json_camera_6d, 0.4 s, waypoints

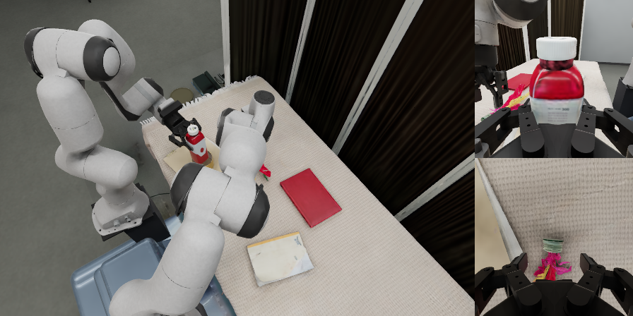R 67 -59 1206, -6 43 90, 90 -37 24, 76. L -162 -60 1103, 71 67 -20, -69 61 -39, 51. Camera 1070, 0 -53 -85
{"right": {"position": [0.067, -0.059, 1.206], "rotation": [-0.436, -0.825, 0.359, 0.898, -0.371, 0.238], "gripper": 0.076}, "left": {"position": [-0.162, -0.060, 1.103], "rotation": [0.138, -0.417, -0.898, -0.691, 0.609, -0.389], "gripper": 0.051}}

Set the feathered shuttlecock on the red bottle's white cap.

{"right": {"position": [0.067, -0.059, 1.206], "rotation": [-0.436, -0.825, 0.359, 0.898, -0.371, 0.238], "gripper": 0.076}, "left": {"position": [-0.157, -0.061, 1.101], "rotation": [0.093, -0.431, -0.897, -0.676, 0.634, -0.375], "gripper": 0.011}}
